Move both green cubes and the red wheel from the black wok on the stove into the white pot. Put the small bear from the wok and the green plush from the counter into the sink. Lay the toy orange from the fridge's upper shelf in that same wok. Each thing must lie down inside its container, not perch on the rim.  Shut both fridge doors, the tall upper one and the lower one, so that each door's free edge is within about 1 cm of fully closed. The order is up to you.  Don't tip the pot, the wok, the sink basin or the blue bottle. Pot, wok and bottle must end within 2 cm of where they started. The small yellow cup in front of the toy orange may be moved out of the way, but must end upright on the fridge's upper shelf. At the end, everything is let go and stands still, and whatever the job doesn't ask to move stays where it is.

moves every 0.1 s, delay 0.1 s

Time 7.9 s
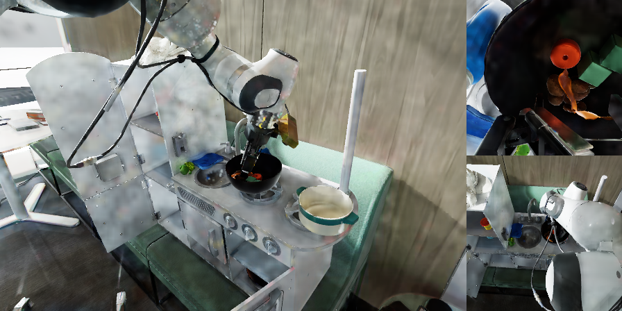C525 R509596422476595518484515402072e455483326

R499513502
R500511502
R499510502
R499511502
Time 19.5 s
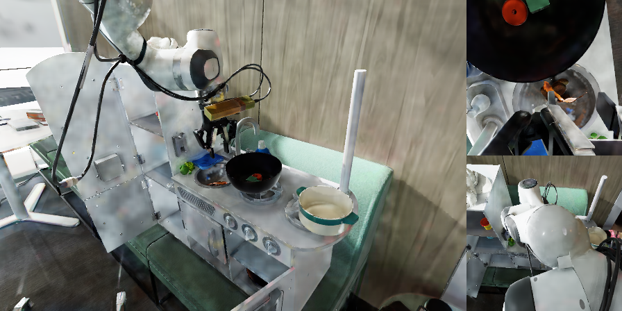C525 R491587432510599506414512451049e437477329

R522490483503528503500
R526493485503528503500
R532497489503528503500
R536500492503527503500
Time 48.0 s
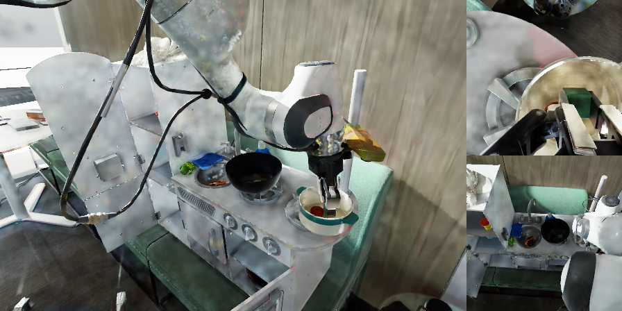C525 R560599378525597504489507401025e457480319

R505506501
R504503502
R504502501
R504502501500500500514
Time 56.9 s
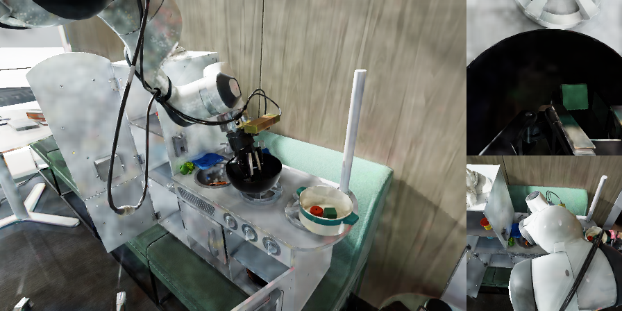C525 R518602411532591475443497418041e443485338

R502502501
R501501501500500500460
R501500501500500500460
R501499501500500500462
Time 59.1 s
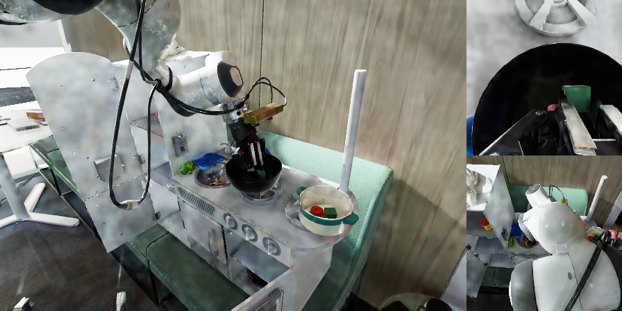C525 R519593413532592476435503424026e442483336

R496464481509523504490
R503473475509525504490
R508482471509525504490
R510489468509526504490
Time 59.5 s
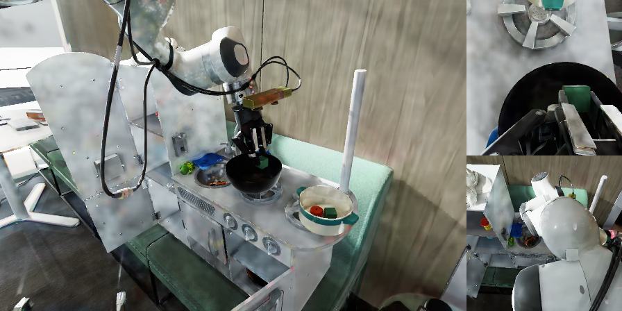C525 R521582410527594479420509441026e441479330

R510493467509525505490
R509495466510525505490
R508496467510525505490
R508496468511525504490
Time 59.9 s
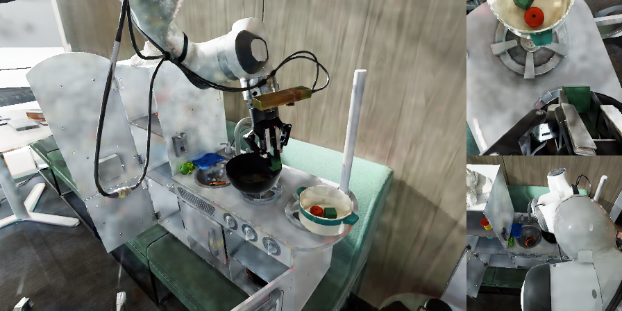C525 R529580402520596481408512464026e443478327

R509495470512525503490
R509496471512525503490
R509496471513524503490
R510496472513524503490
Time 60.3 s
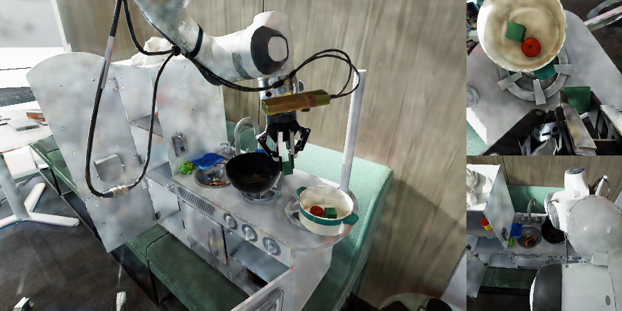C525 R535579394515598485402513489026e445477323

R510496472513524503490
R510495472513525502490
R510495472513525502490
R510496473513525502490
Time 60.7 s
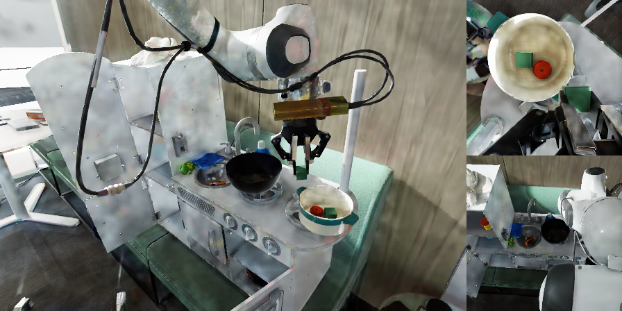C525 R542577386512599492402513514026e446475319

R510498473513524503490
R511500474513524503490
R510510477512522502490
R509520480511520502490
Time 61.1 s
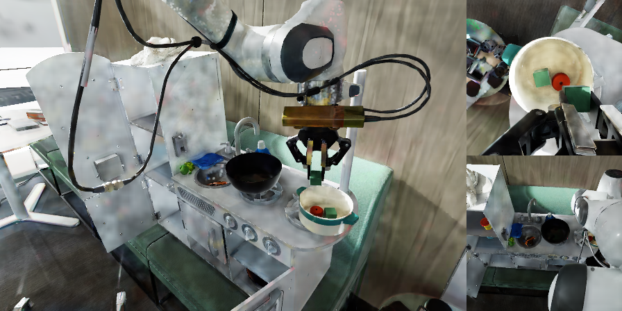C525 R549576378510599500408510538026e447474316

R503532488508514502490
R499539495505508502490
R497533501503505501490
R496523503503503501490
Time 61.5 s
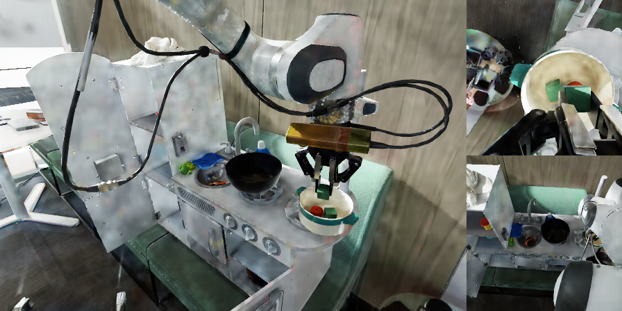C525 R552584374510599504414506550026e449475316

R495512503503502501490
R494504503503501501490
R494501503503501501490
R494500503503501501490
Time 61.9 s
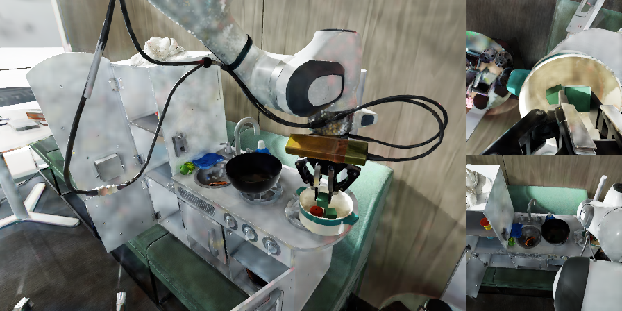C525 R553588374510599504414507551026e451476318

R493500503503501501490
R494509502
R496516501
R497521500
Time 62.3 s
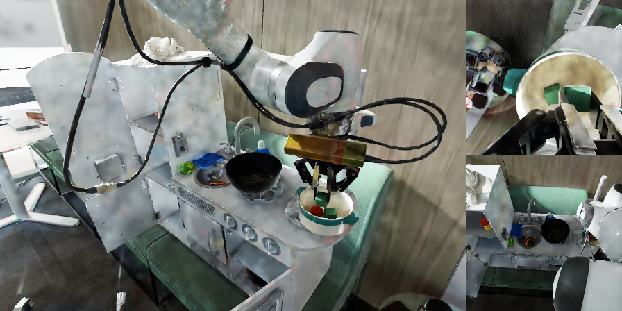C525 R552589375509599506415505553026e451477318

R499518500
R501517501
R502515501
R502514501
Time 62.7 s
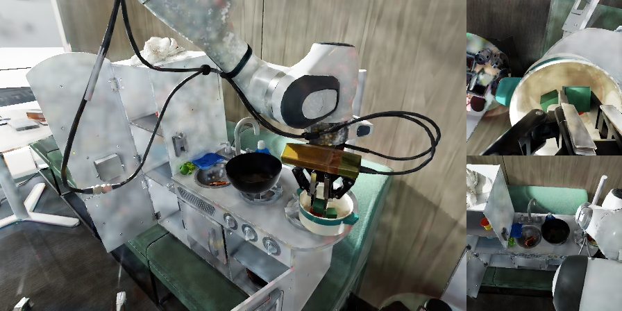C525 R552593375509599506416505554026e451477319

R502513501
R502513501
R502513501
R502512500
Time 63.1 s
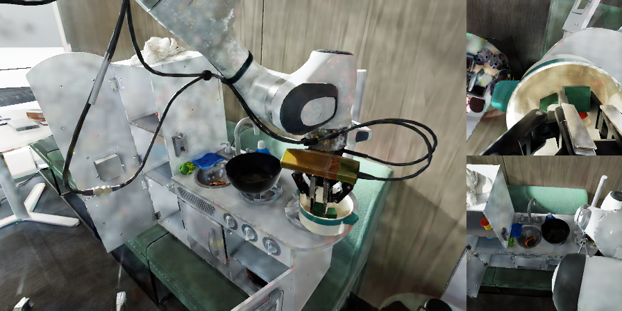C525 R552596375509599506416505554026e452478320

R502510500
R502507500
R502504500
R501503500
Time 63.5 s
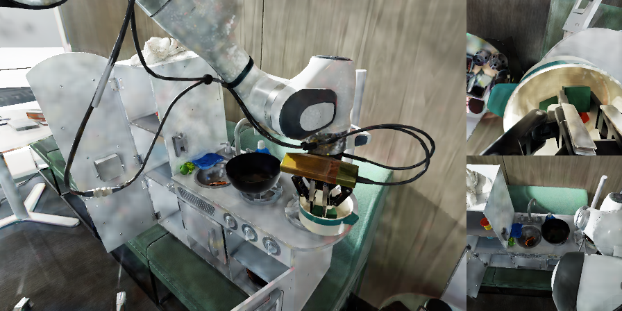C525 R552598375509599506416505554026e453479321

R501503499501498500514
R501503499501498500510
R501503499500499500510
R501502499
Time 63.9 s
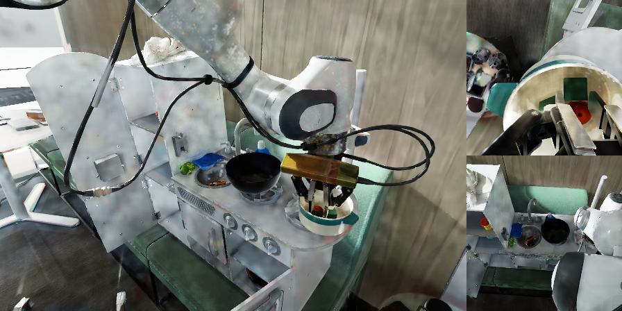C525 R552598375509599506415505553034e453479321

R501502499
R501502499
R501502499
hold
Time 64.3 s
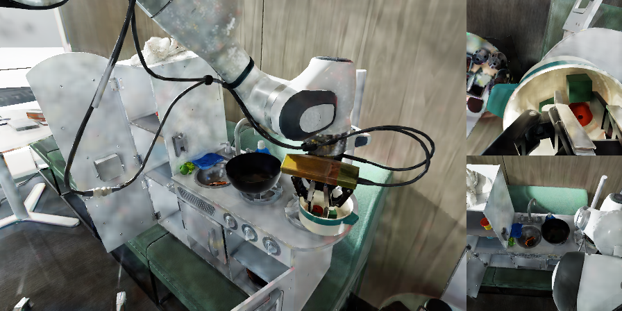C525 R552599375509599506415505553035e453479321

hold
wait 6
R499485499
R498471498
R494458499500499500500
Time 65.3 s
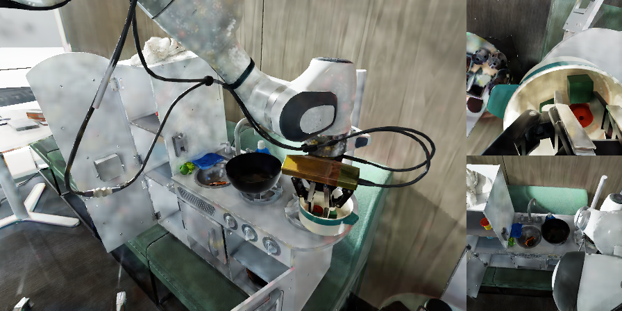C525 R552598375510599507415505553035e453479321

R489449498500498501500
R476453502500496501518
R466461506501494501518
R456476512501491501515
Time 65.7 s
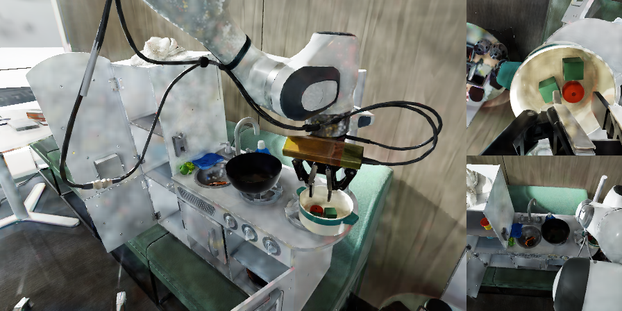C525 R552587378511599510414504551043e450476317

R449489513502490501506
R446497514502489500500
R448499514503489499500
R449499515503489498500
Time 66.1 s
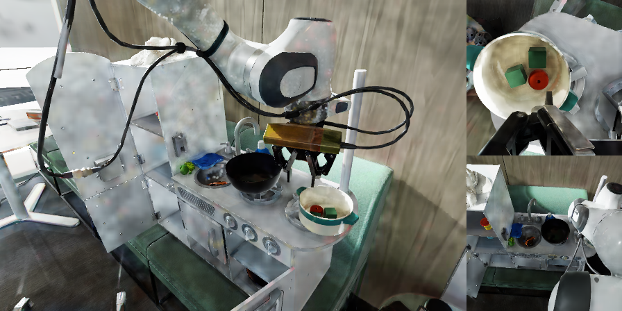C525 R540583384509599514410502543053e444472313

R450499515504489498500
R451498516504488498500
R451498516505488499500
R451498516505489499500
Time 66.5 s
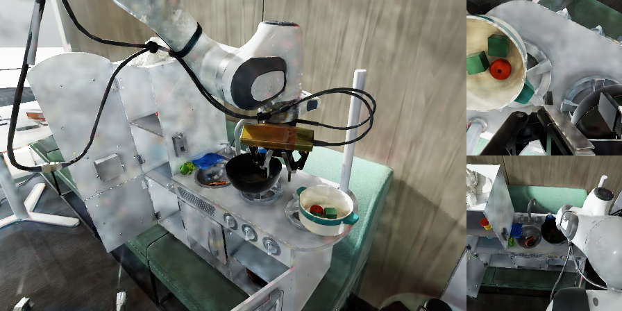C525 R527583391510598519405503532053e439470310

R451498517506489499500
R451498517506489499500
R450498518506489499500
R451499518506489499500
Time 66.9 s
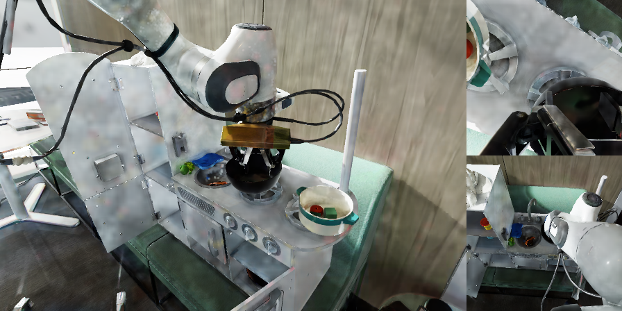C525 R515583399509596525402503521053e435468308

R451499518506489499500
R452499517506489499500
R453499517506490499500
R453499518506490499500
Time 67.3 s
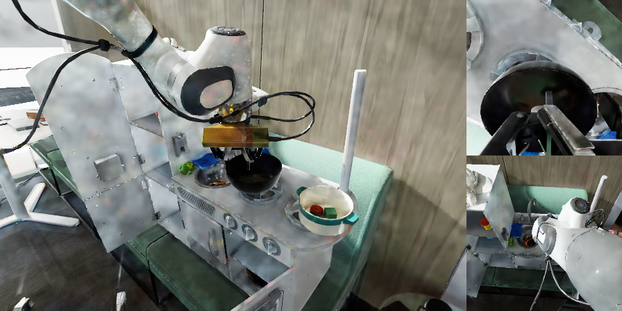C525 R502584406507595531401504510053e432468307

R454500519505489499500
R455501520505489499500
R456502521505489499500
R458504523505490499500
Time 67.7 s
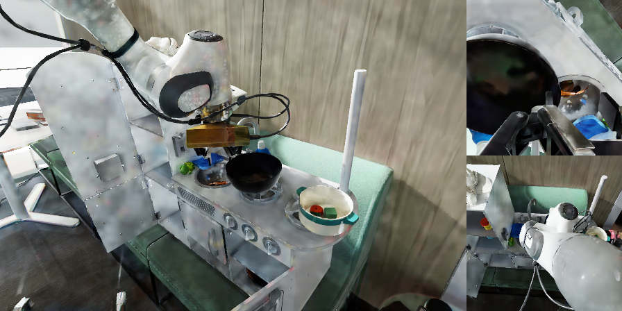C525 R490584414504593537400505499053e430467307

R460506524505490499500
R463509526505490499500
R465512529505490499500
R468515531504491499500
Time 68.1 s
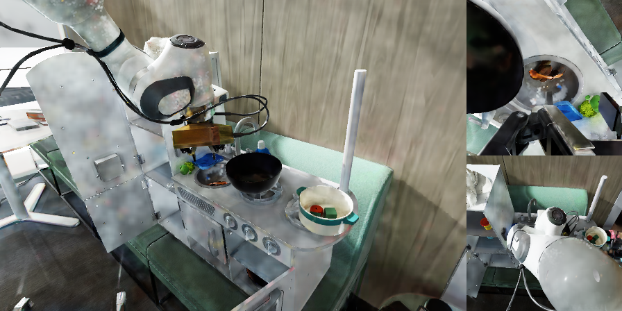C525 R478585422501591542401506489053e428468309

R470516534504491498500
R481512527503493499500
R484511528503494499500
R487510527502495499500
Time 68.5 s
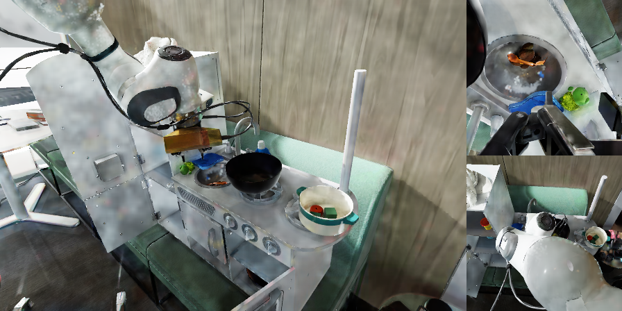C525 R469589429499589545402508481053e428469314

R486509528503495499500
R488507523502496500500
R489507521502496500500
R492506518502497500500
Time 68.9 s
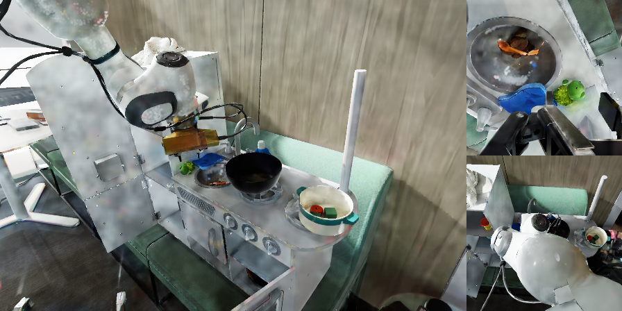C525 R466591434497588547403509477053e429471318

R492505517502497499500
R492504516502497499500
R492504515
R493504515
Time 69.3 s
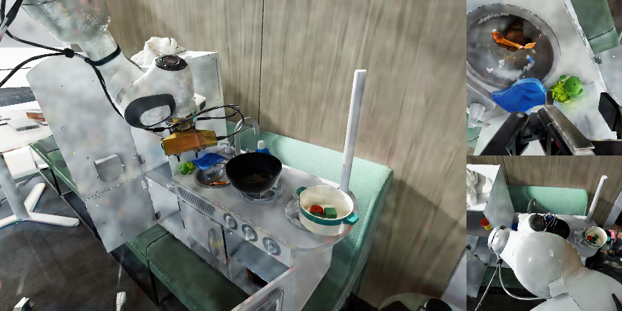C525 R464592438496588548404510474053e429472321

R493504514502498500500
R493503514
R495503511
R497502509
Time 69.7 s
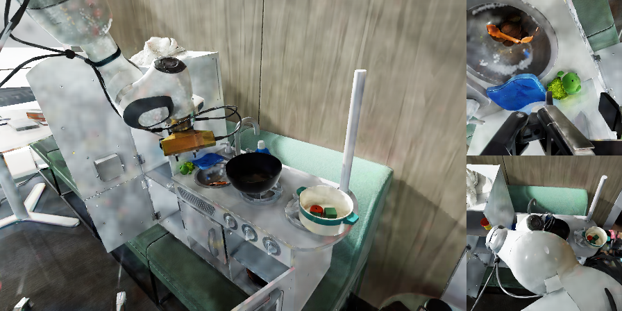C525 R462593440495587549404510473053e429473323

R498501507
R499500506
R499500506
R498500505
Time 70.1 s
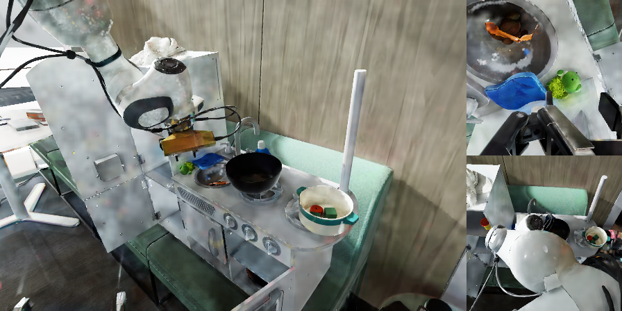C525 R462593441495587549404510473053e430473324

R498501504
R499501502
hold
hold
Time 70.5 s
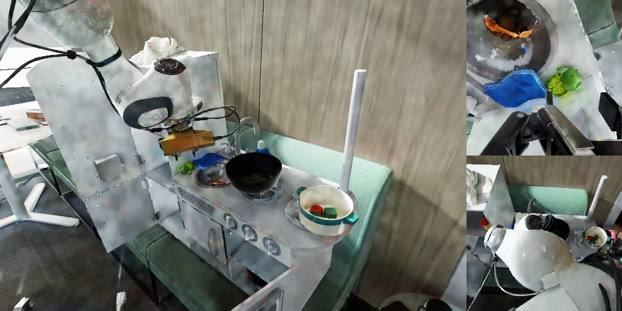C525 R461594442495587549404510472053e430473324

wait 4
R500507501503499501510
R498515502507499502510
R497523506509498503507
R498529510509498503500
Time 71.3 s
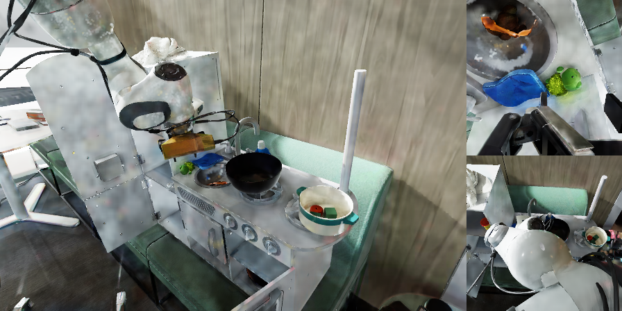C525 R461595442494584553404510473063e431474326

R500530516506499501500
R501528521504499500500
R501520520
R500511516
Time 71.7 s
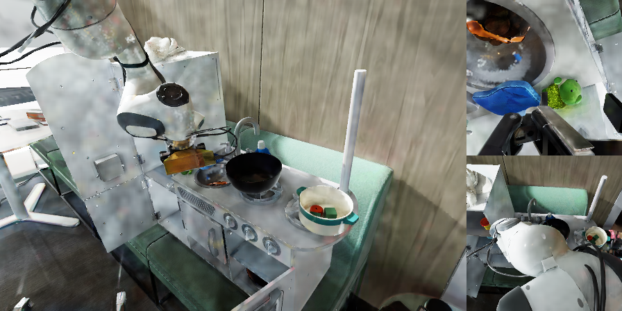C525 R460604444492581558405510472063e435478331

R501503510
R501498507
R501495504
R501496503
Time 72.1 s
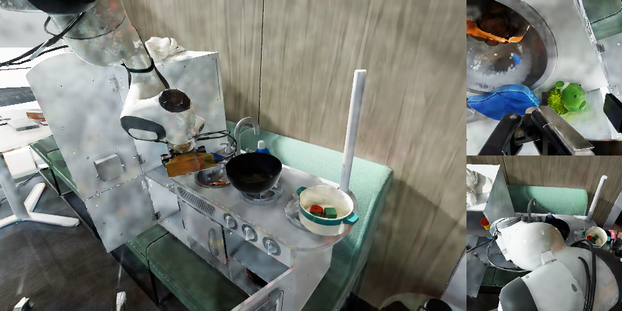C525 R460607447491581558405510472063e437481334

R500497502
R500504505
R499510507
R498514509
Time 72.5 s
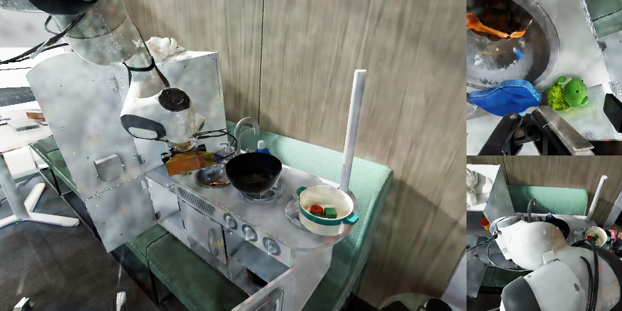C525 R460606448492580559405511472063e438481335

R499513508
R500512508
R500510508
R500509508
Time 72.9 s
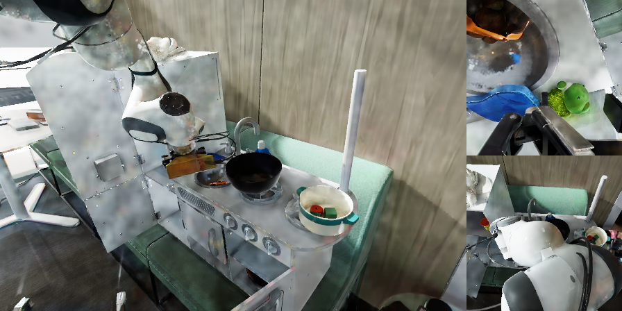C525 R459609450491580559405510472063e439483337

R499509508
R499509508
R499509507
R500506505
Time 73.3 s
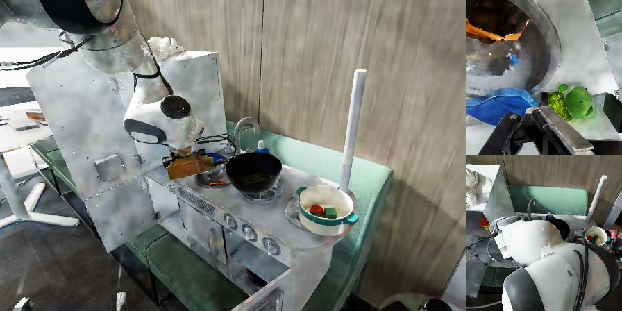C525 R459611451491580559405510472063e440485339

R500504504
R500502502
hold
hold
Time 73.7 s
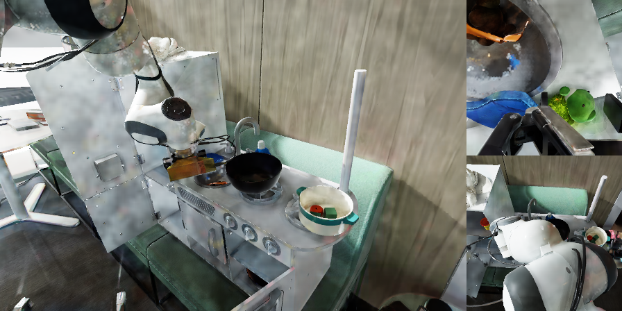C525 R459612452491580559405510472063e441486340

hold
R499501501500500500460
R499501501500500500460
R500501501500500500460
R500501501500500500460
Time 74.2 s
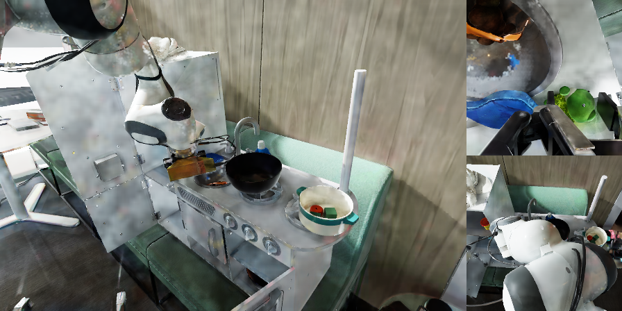C525 R459612452491580559405510472045e441486340

R500500500500500500460
R500500500500500500469
R500500500500500500478
R500500500500500500482
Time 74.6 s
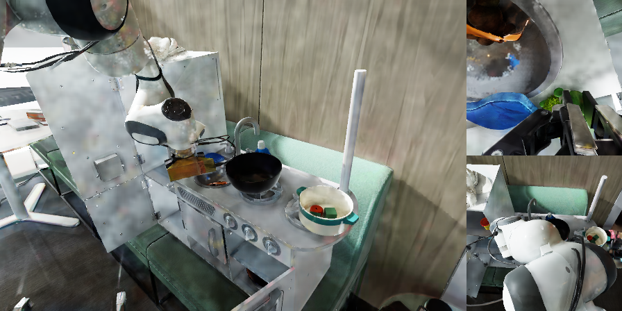C525 R459613452491580559405510472018e441486340

R500500500500500500482
R500500500500500500482
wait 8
R501488495498501499490
R503475490497502498490
R509469487493503495490
R506471484492503496490
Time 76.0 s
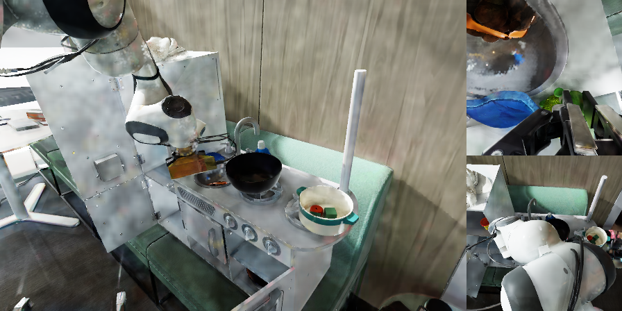C525 R461611453493581558405512472018e439486340

R509470480489505495490
R520475481486507494490
R530481481482509492490
R540487483481512490490
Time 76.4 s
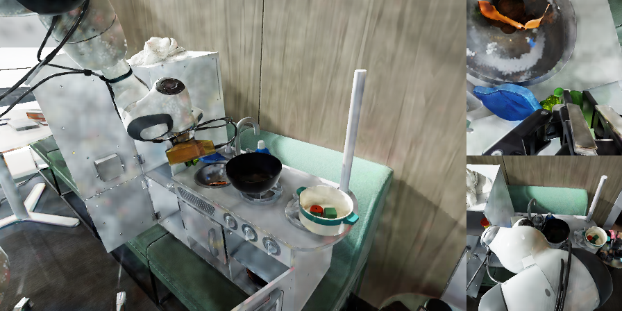C525 R462604453500587549405516472018e429482338

R548491486480514488490
R556494491480514486490
R562497497480515485490
R566508503482514484490
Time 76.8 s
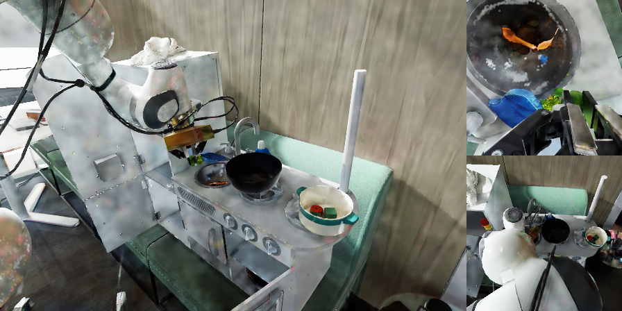C525 R467601448511595531405519474017e420481338

R570517509485513483490
R567526514490510485490
R563529518496508486490
R562526522500507487490
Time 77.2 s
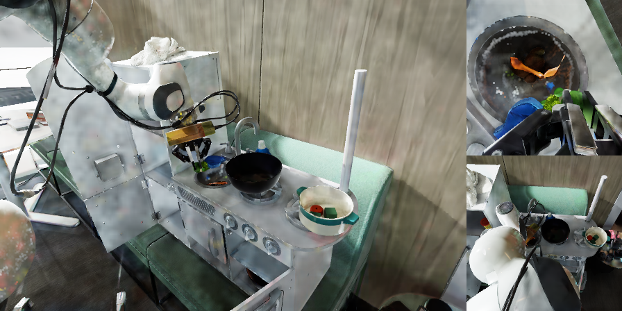C525 R471607445517598513405520477017e417486343

R559515524502506488490
R555510526504505489490
R550506527505505490490
R545503526506504491490
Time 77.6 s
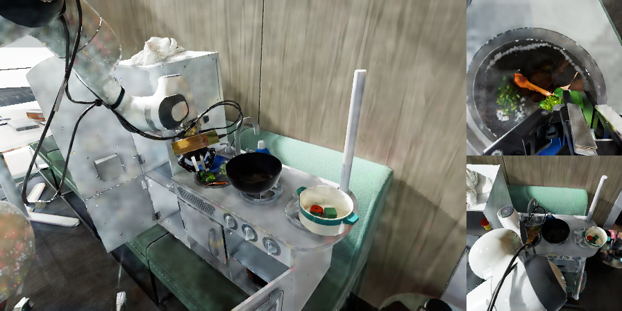C525 R477614446522597510405524478017e416491349

R532508512502505494490
R529505513503505495490
R523508505501505497490
R521507507502504497490
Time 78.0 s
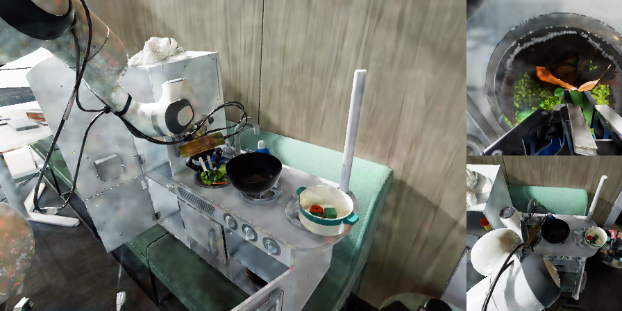C525 R482617449526596512406528479017e417496353

R519505508502504498490
R517502508502504498490
R516501508502504498490
R515499508503504498490
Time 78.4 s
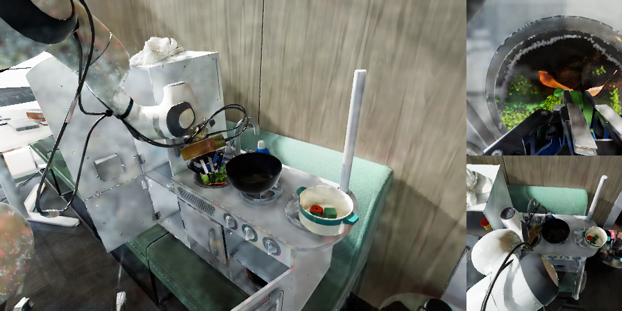C525 R483619449527596511407529478017e417497354

R515499508503504499490
R515499508503504499533
R515499508503504499533
R515499508503504499532
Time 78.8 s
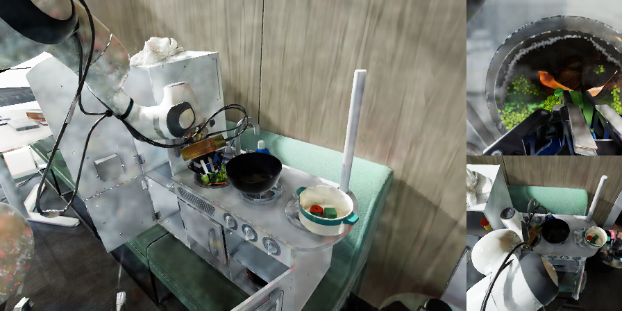C525 R483619449527596511407529478022e417497354

R516497510503504498524
R515496512503504498515
R512499505501504499505
R509505497499504500500
